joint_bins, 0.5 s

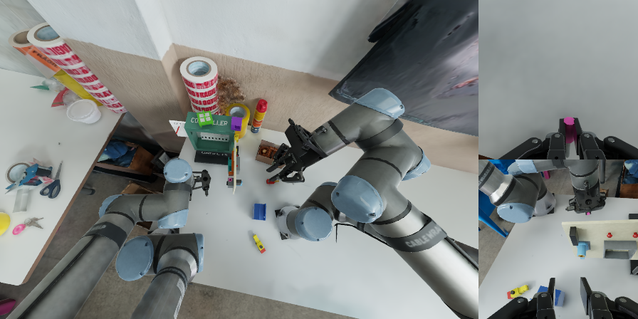R joints -58 -45 -129 -84 127 -49, 181 -157 313, -19 59 -78, 97 -1 -24, 33. L joints -98 -67 -152 -51 98 81, 227 176 44, 2 13 -99, -100 -1 -2, 13. Camera 69 6 762, 37 -13 -92, -15 -99 7

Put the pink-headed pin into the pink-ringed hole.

128 128 128 128 128 128 97 132 125 133 113 118 143 0
